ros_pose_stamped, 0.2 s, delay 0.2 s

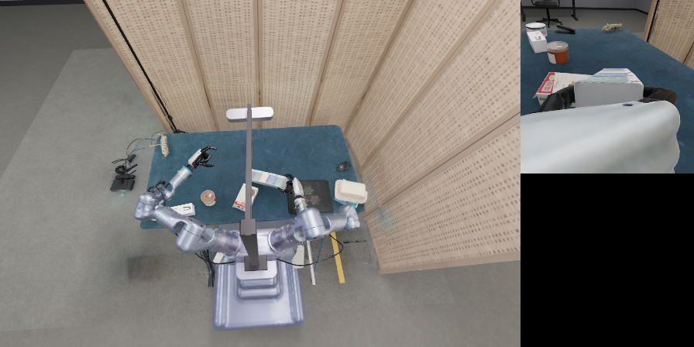R 332 -165 184, 42 87 -25, 91 -41 9, 65, tips 1 88 127, -9 141 145, -18 87 88, -34 86 78, -51 86 70. L 452 201 300, -13 -98 17, 99 -14 -4, 94, tips -8 76 135, 0 155 141, 15 85 91, 30 85 78, 46 87 67. Camera -184 -21 1300, 46 -2 -89, -5 -100 0
right_pose: {position: {x: 0.3319, y: -0.1654, z: 0.1842}, orientation: {x: -0.651, y: -0.449, z: -0.532, w: 0.301}}
right_gripper: {position: 0.0650}
right_thumb: {thumb_x: 0.0010, thumb_y: 0.0880, thumb_z: 0.1269}
right_index: {index_x: -0.0095, index_y: 0.1413, index_z: 0.1448}
right_middle: {middle_x: -0.0176, middle_y: 0.0873, middle_z: 0.0878}
right_ring: {ring_x: -0.0335, ring_y: 0.0862, ring_z: 0.0779}
right_little: {little_x: -0.0505, little_y: 0.0857, little_z: 0.0703}
left_pose: {position: {x: 0.4516, y: 0.2007, z: 0.3001}, orientation: {x: 0.478, y: 0.434, z: -0.583, w: 0.493}}
left_gripper: {position: 0.0941}
left_thumb: {thumb_x: -0.0078, thumb_y: 0.0757, thumb_z: 0.1345}
left_index: {index_x: 0.0004, index_y: 0.1555, index_z: 0.1407}
left_middle: {middle_x: 0.0151, middle_y: 0.0845, middle_z: 0.0911}
left_ring: {ring_x: 0.0296, ring_y: 0.0855, ring_z: 0.0776}
left_little: {little_x: 0.0461, little_y: 0.0873, little_z: 0.0671}

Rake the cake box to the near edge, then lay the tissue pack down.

right_pose: {position: {x: 0.3388, y: -0.1687, z: 0.2019}, orientation: {x: -0.652, y: -0.447, z: -0.532, w: 0.303}}
right_gripper: {position: 0.0209}
right_thumb: {thumb_x: 0.0009, thumb_y: 0.0877, thumb_z: 0.1272}
right_index: {index_x: -0.0095, index_y: 0.1412, index_z: 0.1448}
left_pose: {position: {x: 0.4515, y: 0.2007, z: 0.3002}, orientation: {x: 0.478, y: 0.435, z: -0.583, w: 0.493}}
left_gripper: {position: 0.0985}
left_thumb: {thumb_x: -0.0078, thumb_y: 0.0766, thumb_z: 0.1340}
left_index: {index_x: 0.0006, index_y: 0.1547, index_z: 0.1409}
